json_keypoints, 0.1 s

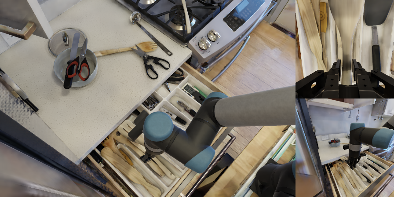R 383 194 13, 0 0 -100, 0 -100 0, 19. Camera 260 363 865, 31 -33 -89, -73 -68 0
{"arm": {"points": [382.9, 194.9, 132.8, 383.3, 214.1, 12.7, 383.4, 174.7, 12.8]}}

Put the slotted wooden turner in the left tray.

{"arm": {"points": [383.0, 195.4, 127.9, 384.0, 205.2, 7.8, 384.1, 185.0, 7.9]}}
